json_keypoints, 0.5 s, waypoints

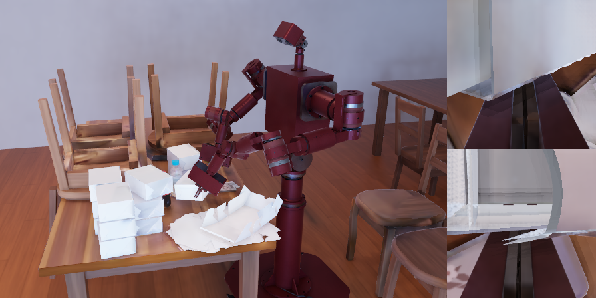R 367 -94 87, 29 11 -95, 79 -59 18, 0. L 477 56 86, 28 -45 -85, -69 52 -50, 0. Camera 949 1677 903, -32 -88 -34, -94 34 0
{"right": {"points": [331.9, -107.9, 200.8, 359.1, -88.6, 85.1, 374.9, -100.3, 88.6]}, "left": {"points": [443.4, 109.0, 188.3, 469.9, 60.8, 81.2, 483.8, 50.4, 91.2]}}

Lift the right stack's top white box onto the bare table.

{"right": {"points": [333.5, -104.4, 190.2, 362.1, -85.7, 74.8, 377.7, -97.6, 78.4]}, "left": {"points": [449.8, 110.2, 177.9, 475.9, 61.5, 70.9, 489.6, 51.0, 80.9]}}
